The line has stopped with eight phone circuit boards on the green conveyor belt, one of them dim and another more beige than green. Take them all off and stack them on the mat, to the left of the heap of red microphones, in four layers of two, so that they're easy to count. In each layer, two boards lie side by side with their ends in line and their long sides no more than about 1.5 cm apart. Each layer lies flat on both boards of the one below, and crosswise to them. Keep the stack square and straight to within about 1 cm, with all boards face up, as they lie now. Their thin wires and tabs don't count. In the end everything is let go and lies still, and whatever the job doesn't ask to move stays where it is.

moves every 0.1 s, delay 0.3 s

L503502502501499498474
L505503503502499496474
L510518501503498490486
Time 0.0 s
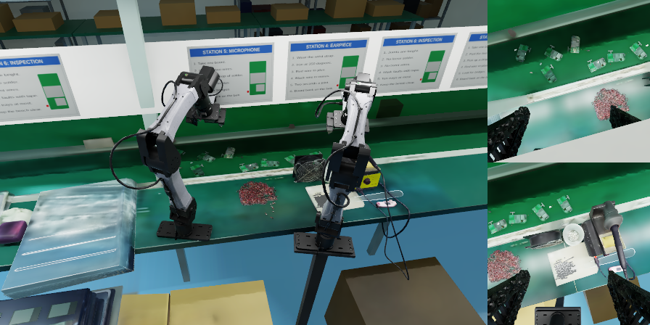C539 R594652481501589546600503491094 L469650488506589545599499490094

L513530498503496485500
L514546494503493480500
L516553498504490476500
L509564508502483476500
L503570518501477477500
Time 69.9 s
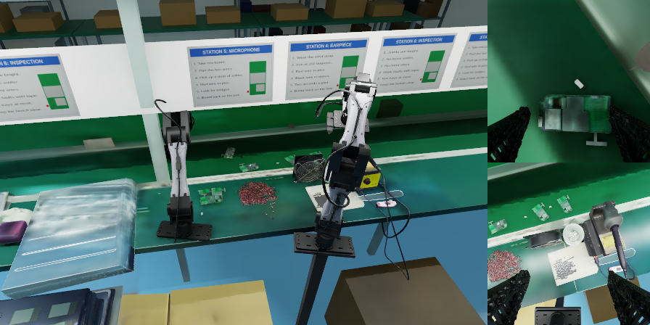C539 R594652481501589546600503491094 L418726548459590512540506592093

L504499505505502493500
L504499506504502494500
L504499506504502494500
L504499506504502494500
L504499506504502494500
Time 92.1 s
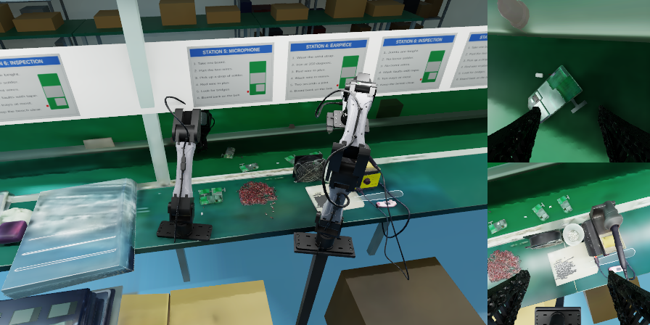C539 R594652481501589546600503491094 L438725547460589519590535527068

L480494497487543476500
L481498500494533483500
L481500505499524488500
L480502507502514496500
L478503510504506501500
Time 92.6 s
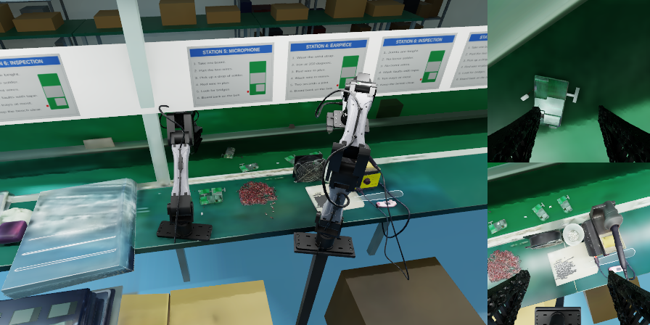C539 R594652481501589546600503491094 L433721546496600500594504466068

L476502508504502505500
L474501508504500506500
L473498509505499507500
L473497509505499507500
L473497509505499507500
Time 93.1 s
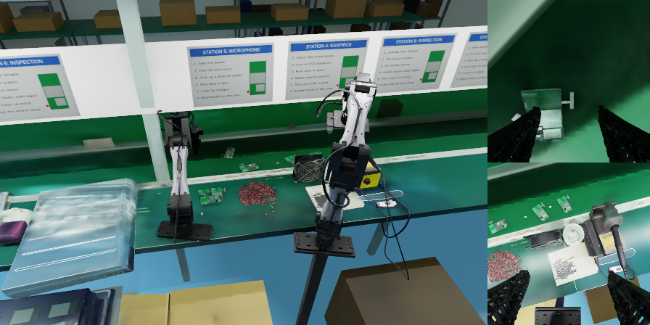C539 R594652481501589546600503491094 L432724547508600497587491452068

L473497509505499507500
L473497509505499507500
L473497509505498507500
L475497509505498507500
L481497509505499506500
L489497508504500505500
L497497506503501503500
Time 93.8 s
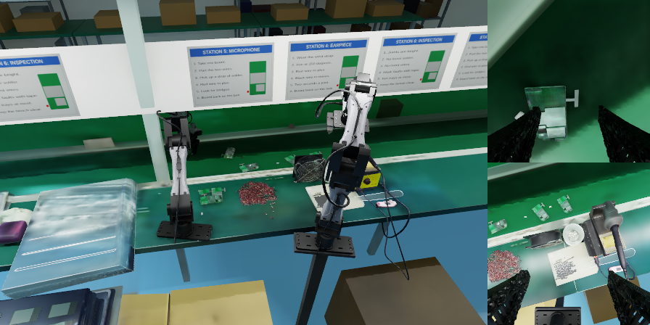C539 R594652481501589546600503491094 L429724547507600498587492452068

L500497504
L502497502
L502497501
L502497500
L501497500
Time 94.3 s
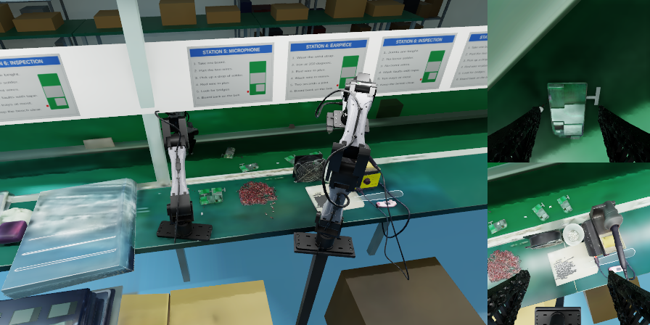C539 R594652481501589546600503491094 L425724548503600501588498452068

L501497500
L501497500
L501498500
L500498500
L500497500
L500498500
L500498500
L499501501
L499504503501500500500
L498508502
L497511501
L498513499
L499513496
L499507497499500500483
L500506496499500500483
L500506497498500500474
L499506497499500500483
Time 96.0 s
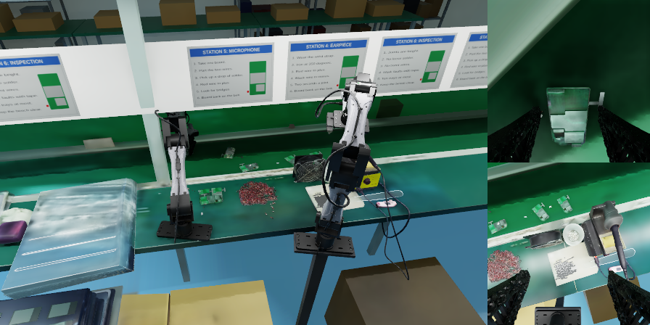C539 R594652481501589546600503491094 L425726549502600502588499452065

L499505496498500500491
L499504496498500500493
L500500494497500500493
L500497494497500499493
L500492494
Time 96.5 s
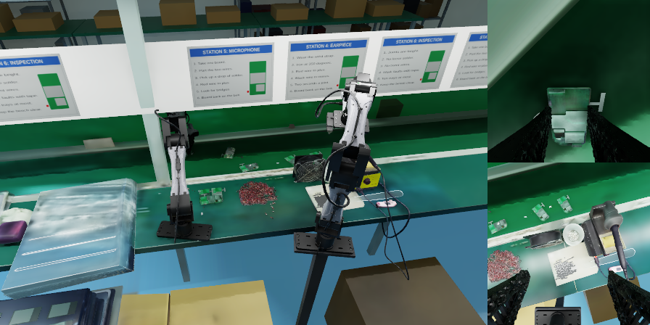C539 R594652481501589546600503491094 L425726549503600502588499452043

L500487494
L500487495498500500490
L500490495
L500496494497500499490
L500498495
L501505492496500499490
L501506492496500499490
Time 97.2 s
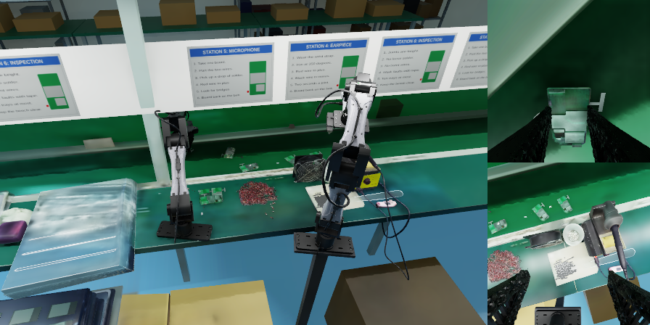C539 R594652481501589546600503491094 L425722550502600504588500452043

L501506492496500499490
L501506492496500499490
L501506492496500499490
L501506493496500499490
L501505494497500499490
L500505496
L500505497
L500503499
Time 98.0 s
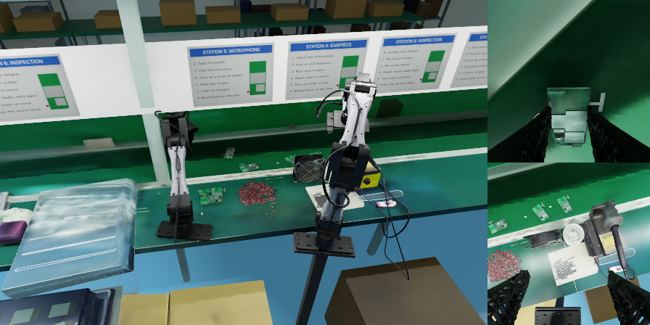C539 R594652481501589546600503491094 L425721549502600503588500452043

L500502500
hold
hold
hold
hold
